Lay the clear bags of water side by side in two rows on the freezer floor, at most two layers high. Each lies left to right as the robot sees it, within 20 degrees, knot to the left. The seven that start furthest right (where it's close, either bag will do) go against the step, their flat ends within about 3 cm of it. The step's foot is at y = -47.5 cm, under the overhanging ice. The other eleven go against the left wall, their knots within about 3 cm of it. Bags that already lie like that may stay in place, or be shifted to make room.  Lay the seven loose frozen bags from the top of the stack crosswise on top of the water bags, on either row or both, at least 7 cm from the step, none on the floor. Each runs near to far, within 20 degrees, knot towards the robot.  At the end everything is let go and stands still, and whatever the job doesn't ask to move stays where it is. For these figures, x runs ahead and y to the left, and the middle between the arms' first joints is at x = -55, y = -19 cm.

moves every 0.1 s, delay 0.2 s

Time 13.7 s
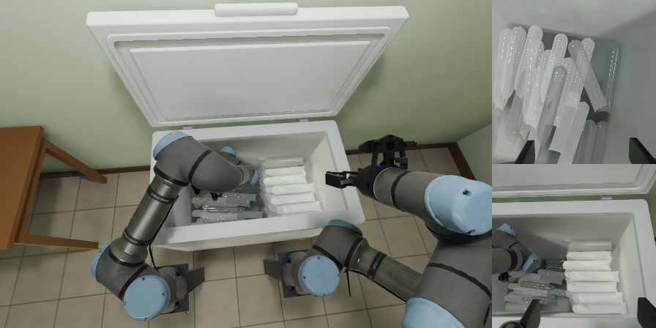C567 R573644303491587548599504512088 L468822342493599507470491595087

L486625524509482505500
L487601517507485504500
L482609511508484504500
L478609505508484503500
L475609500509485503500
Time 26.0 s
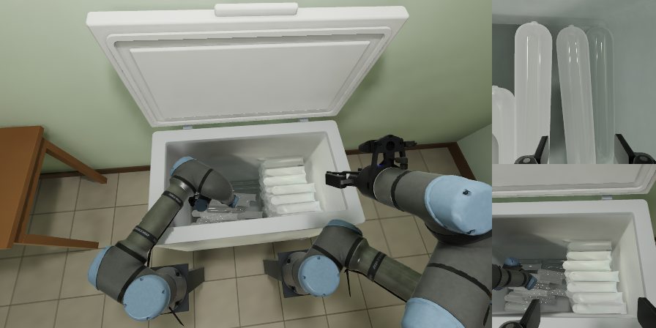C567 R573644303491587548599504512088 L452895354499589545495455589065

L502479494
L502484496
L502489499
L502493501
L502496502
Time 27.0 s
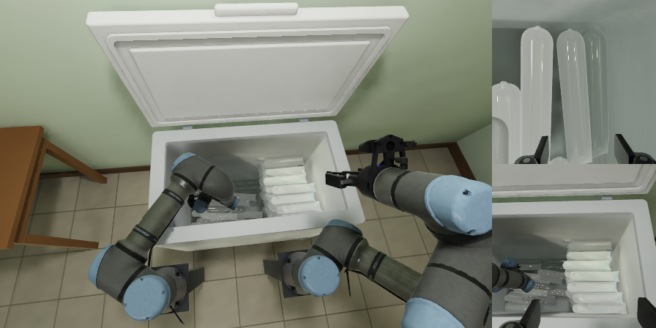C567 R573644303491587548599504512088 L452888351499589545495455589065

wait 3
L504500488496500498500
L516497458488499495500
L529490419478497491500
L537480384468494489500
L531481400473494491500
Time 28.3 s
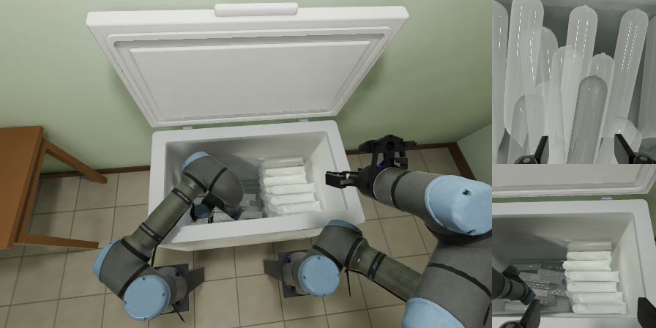C567 R573644303491587548599504512088 L463881316509599513484488598065

L502496489497499500500
L501498495
L500499497
hold
hold
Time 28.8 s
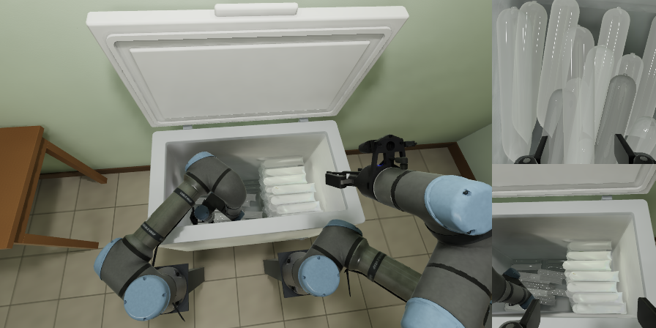C567 R573644303491587548599504512088 L464880310509599508483494598065

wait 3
L501506502
L502512503
L502517504
L501522503
L501524503
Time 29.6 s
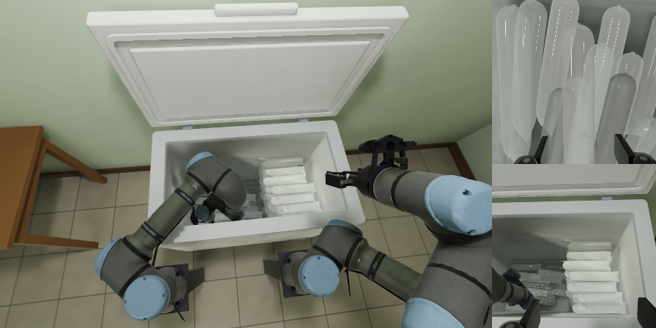C567 R573644303491587548599504512088 L465881311509599508483493598065

L501524503
L500525502
L500525501
L500525500
L500526500
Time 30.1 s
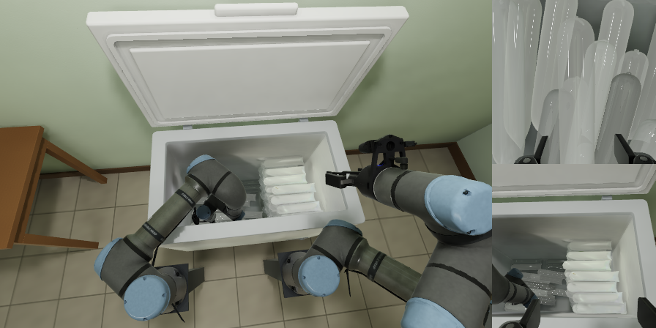C567 R573644303491587548599504512088 L466887312509599508483493598065

L500526500
L500526500
L500525500
L500519499
L499515499
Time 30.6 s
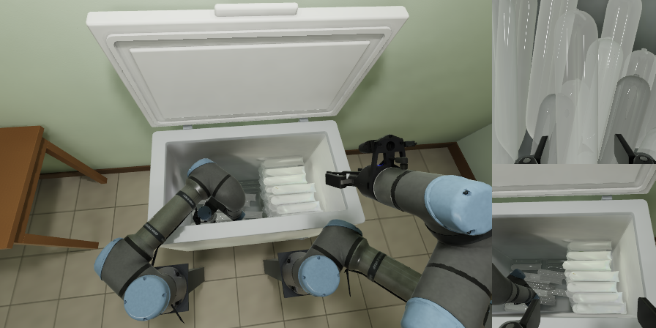C567 R573644303491587548599504512088 L466894313509599508483493598065

L499513498
L499511498
L499511498
L499511498
L499511499
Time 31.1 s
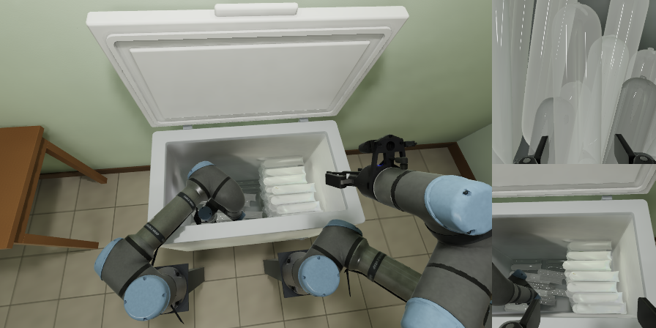C567 R573644303491587548599504512088 L467899313509599508483493598065

L499509498499500501488
L499507498499500501488
L499504498499500501460
L498503498499500500460
L498502498499500500460
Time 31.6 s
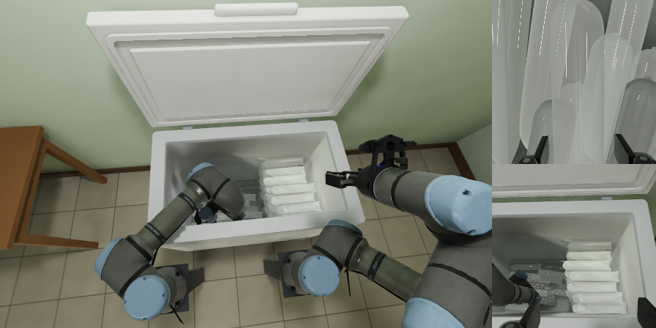C567 R573644303491587548599504512088 L467901313509599508483494598057

L498502498500500500460
L498502499500500500460
L498501499500500500460
L498501499500500500460
L498501499500500500460
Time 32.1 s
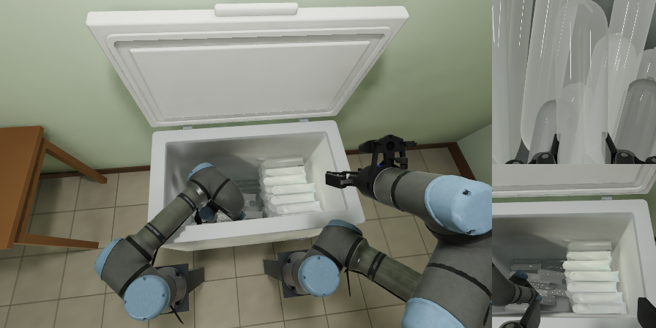C567 R573644303491587548599504512088 L467901313509599508483494598042

L498501499
L498501499
L498501499
L498501499
L498495499
L498489499
L498483499
L499478500
L501476501
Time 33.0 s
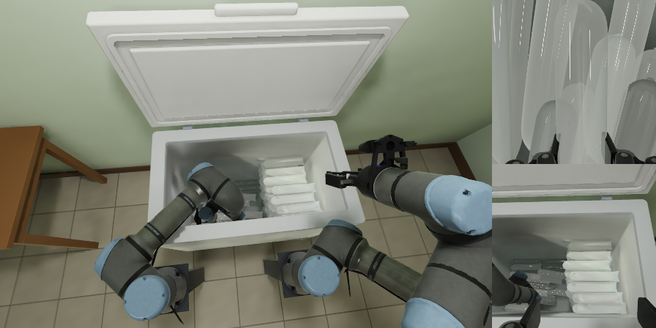C567 R573644303491587548599504512088 L467901312509599507483494598042

L501481501
L500487501
L500492501
L500495501
L500497501
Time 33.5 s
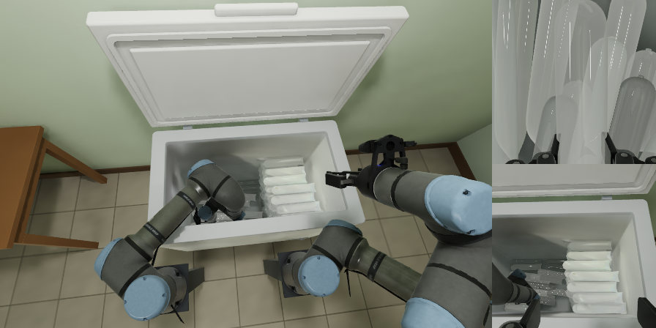C567 R573644303491587548599504512088 L466895312509599507483494598041

L501498501
hold
hold
hold
hold
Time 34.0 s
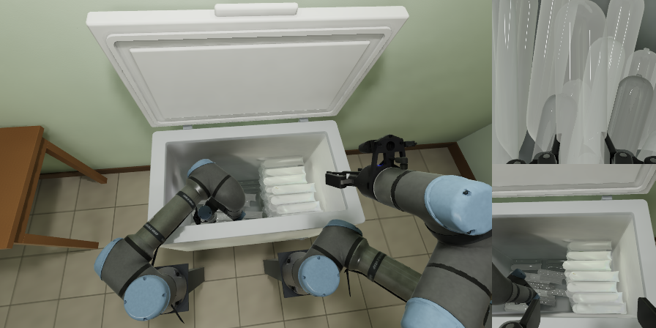C567 R573644303491587548599504512088 L467894312509599508483494598040

hold
L494497513502499503490
L483489538507498508490
L477485551509498511490
L480486545508498509490
L485489532505498507490
L491494518503499504490
L495497509
L498499504
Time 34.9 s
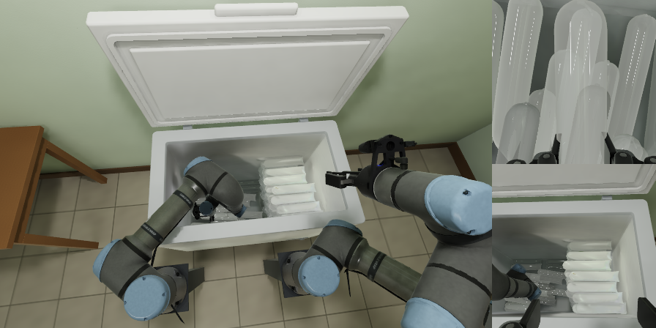C567 R573644303491587548599504512088 L461891324500599515482486597040

L499499502
hold
hold
hold
hold
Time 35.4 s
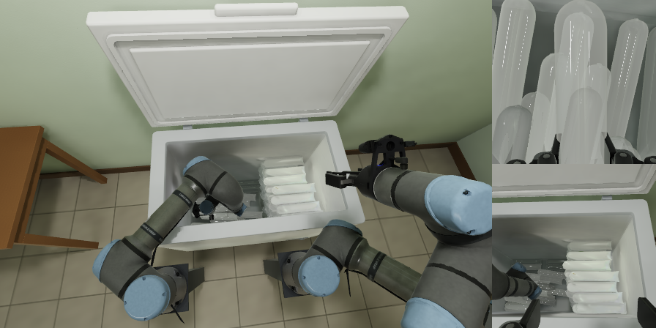C567 R573644303491587548599504512088 L461890325499599516482485597040

hold
L499503513502501500490
L495509548509502501490
L487514592517504504490
L474515628524505507490
L475512609520504507490
L467506612521504509490
L468502590517503508490
L475500564512502506490
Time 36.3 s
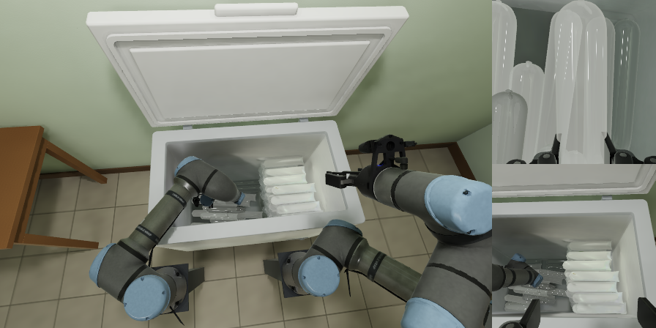C567 R573644303491587548599504512088 L457893352497595532486468594040

L483500540508501504490
L490501521504500502490
L494501509
L497502503
L498502500
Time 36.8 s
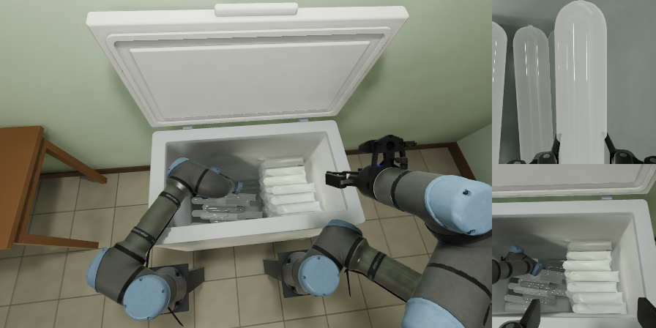C567 R573644303491587548599504512088 L451893371492590544490456589040

L498502499
L499502498
L499501498
hold
hold
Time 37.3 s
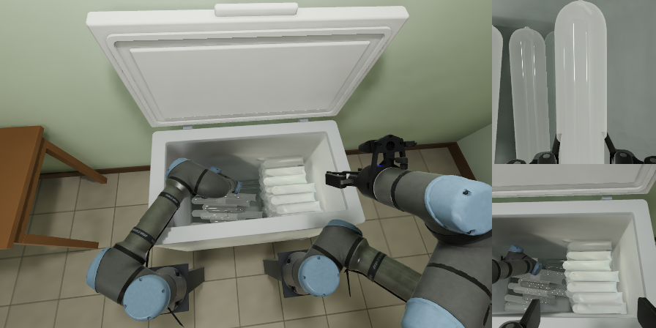C567 R573644303491587548599504512088 L450893371492589544490455589040

hold
L501506500
L501512501
L501517502
L501521502
L501520502
L501521501
